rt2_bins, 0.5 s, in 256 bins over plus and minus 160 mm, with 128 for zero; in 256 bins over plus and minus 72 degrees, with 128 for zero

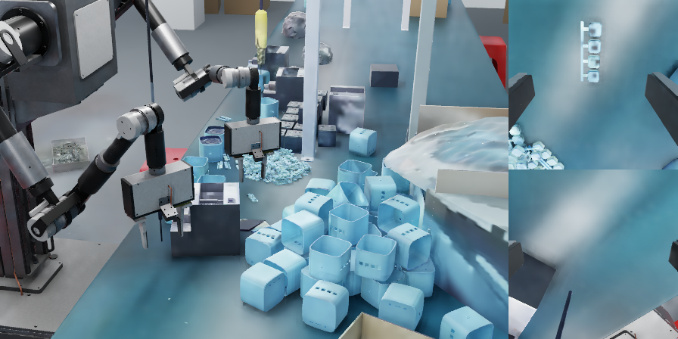R 394 -412 112, 1 3 -100, -69 -72 -3, 82. L 513 37 70, -1 0 -100, -83 -55 1, 59. Camera 850 -1698 881, -17 90 -41, 98 19 0

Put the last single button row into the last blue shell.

0 128 128 128 128 128 128 0 130 126 89 128 128 125 121
